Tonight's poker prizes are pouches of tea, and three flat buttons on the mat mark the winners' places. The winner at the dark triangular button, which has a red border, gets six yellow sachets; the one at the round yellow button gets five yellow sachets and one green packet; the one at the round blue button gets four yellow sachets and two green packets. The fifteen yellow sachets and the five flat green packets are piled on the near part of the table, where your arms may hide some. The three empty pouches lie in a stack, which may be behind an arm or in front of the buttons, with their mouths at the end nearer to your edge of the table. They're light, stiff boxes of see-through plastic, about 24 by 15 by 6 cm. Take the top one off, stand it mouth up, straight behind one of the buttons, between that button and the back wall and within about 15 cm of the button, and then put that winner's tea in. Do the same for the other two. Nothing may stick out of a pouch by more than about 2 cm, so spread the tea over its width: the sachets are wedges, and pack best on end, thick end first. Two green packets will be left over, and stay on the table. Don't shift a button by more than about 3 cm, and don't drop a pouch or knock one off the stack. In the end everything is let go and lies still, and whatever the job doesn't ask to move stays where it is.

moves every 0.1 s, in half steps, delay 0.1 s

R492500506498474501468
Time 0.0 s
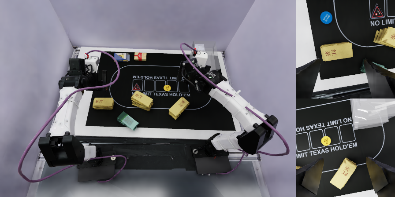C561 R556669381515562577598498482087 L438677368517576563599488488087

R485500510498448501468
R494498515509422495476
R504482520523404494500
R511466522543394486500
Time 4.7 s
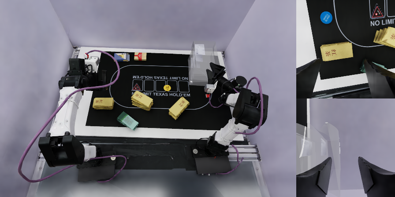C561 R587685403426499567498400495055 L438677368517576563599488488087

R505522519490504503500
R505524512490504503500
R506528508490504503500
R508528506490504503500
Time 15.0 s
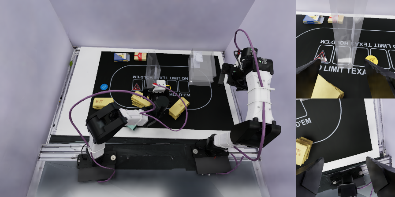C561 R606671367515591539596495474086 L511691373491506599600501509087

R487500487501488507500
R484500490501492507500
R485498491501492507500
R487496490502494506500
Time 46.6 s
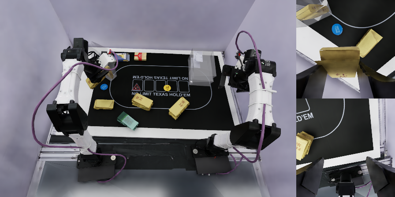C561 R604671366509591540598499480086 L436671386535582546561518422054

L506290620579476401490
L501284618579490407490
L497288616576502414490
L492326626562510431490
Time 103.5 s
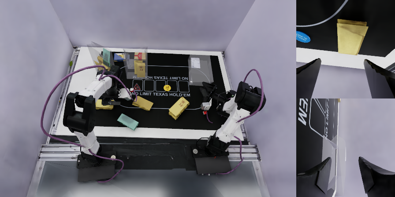C561 R586718390419506558495400503057 L445711368486599508503509400086

L495516475483502501500
L498508481487502500500
L498500488493500501500
L499496496
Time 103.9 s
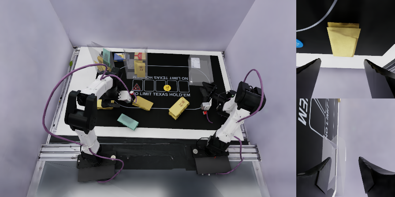C561 R586718390419506558495400503057 L445714366484599501501501400086

hold
L500496503
L501496504
L502496506
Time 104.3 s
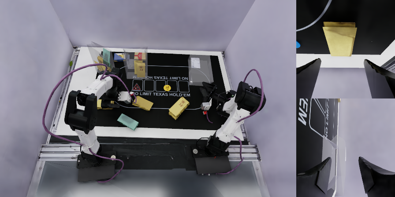C561 R586718390419506558495400503057 L445714365484599500501500400086

L499496506
L499496506
L499498506
L502496506
L501498504
L501498504
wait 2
L500514510504502499500
L502528519506502498500
L501552517504504499500
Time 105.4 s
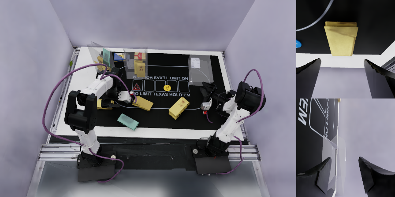C561 R586718390419506558495400503057 L445713366484599502501502400086

L499572508
L497578497496506501500
L496570493494506502500
L495552494496506501500
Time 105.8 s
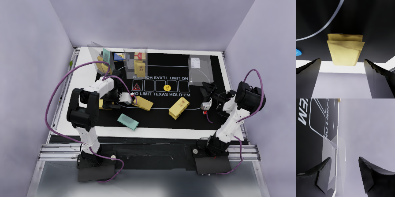C561 R586718390419506558495400503057 L445722367484599501501501400086

L495544491496506501500
L495532491496506501500
L495524491496506501500
L495518491496506501500
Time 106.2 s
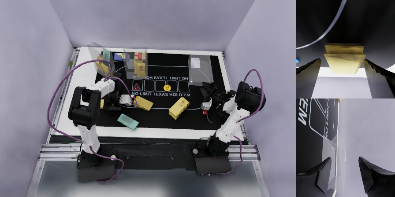C561 R586718390419506558495400503057 L445726367484599501501502400086

L497516490496506501500
L495516488496504501500
L495516488494504502500
L497512490496504501500
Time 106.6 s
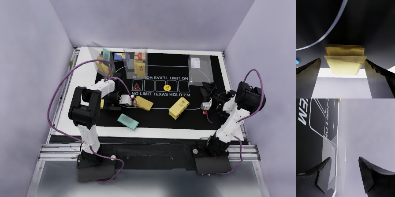C561 R586718390419506558495400503057 L445727367484599501500501400086

L498508494
L497504497
L500500500
hold
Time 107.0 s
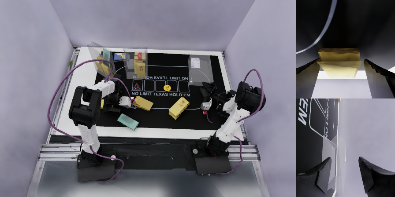C561 R586718390419506558495400503057 L444728366484599500498499400086

L501496502
L501496502
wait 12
L501498502500500500460
L501498502500500500460
L501498502500500500460
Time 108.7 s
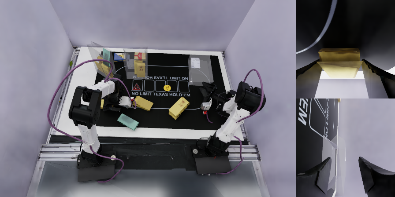C561 R586718390419506558495400503057 L444728366484599500498499400054

L501498502500500500482
L501498502500500500482
L501498502500500500482
L496470485493498501490
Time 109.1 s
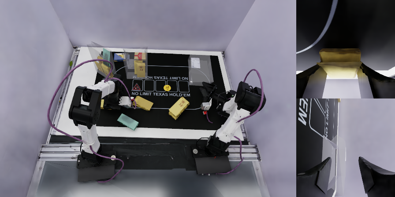C561 R586718390419506558495400503057 L444728366484599500498500400054

L493444469484498503490
L501398473489494499490
L509360480496490493490
L535336518523472471490
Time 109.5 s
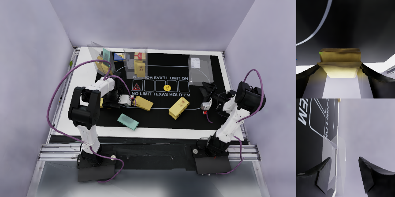C561 R586718390419506558495400503057 L444718366483599497499497400054

L558328545543454452490
L570336569557440434490
L575346581564432427490
L574354587567428424490
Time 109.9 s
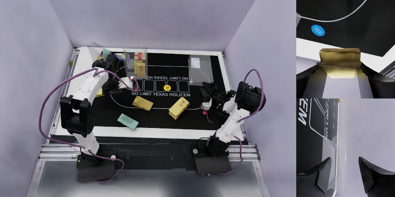C561 R586718390419506558495400503057 L451689375504597524523522405054

L573352595570428421490
L574340605579426419490
L573326614585426417490
L571314615589426416490
